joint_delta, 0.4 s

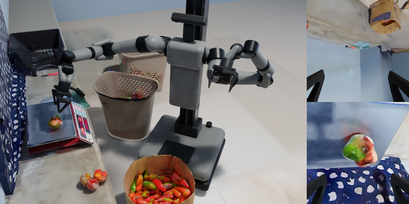R joints -23 70 6 -91 -44 -55 -69, 546 -490 676, 39 -20 -90, 65 75 11, 88. L joints 34 71 113 -142 25 -69 -90, 321 244 835, 77 -1 -64, 3 100 1, 89. Torso joints 280. Base. Camera 1561 450 1594, -76 -32 -56, -39 92 0

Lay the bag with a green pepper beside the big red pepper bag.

R464380469610312469589502
